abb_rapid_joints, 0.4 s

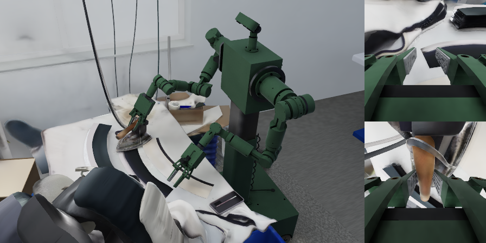R joints 142 -119 73 59 -23 -96 -11, 604 -230 113, 45 -12 -88, -51 78 -37, 33. L joints -85 -103 145 -102 58 86 -61, 515 248 69, 73 22 -64, 28 -96 0, 44. Camera 906 1477 1316, -28 -78 -56, -94 34 0
T_ROB_R: MoveAbsJ [142.2,-119.4,73.0,59.1,-23.5,-96.3,-10.9], vmax, fine, tool0;
T_ROB_R: g_MoveTo 32.9;
T_ROB_L: MoveAbsJ [-84.6,-102.7,145.0,-102.3,57.6,86.1,-60.9], vmax, fine, tool0;
T_ROB_L: g_MoveTo 43.6;

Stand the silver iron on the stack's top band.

T_ROB_R: MoveAbsJ [142.3,-119.4,73.0,59.2,-23.6,-96.2,-10.9], vmax, fine, tool0;
T_ROB_R: g_MoveTo 48.3;
T_ROB_L: g_MoveTo 45.1;
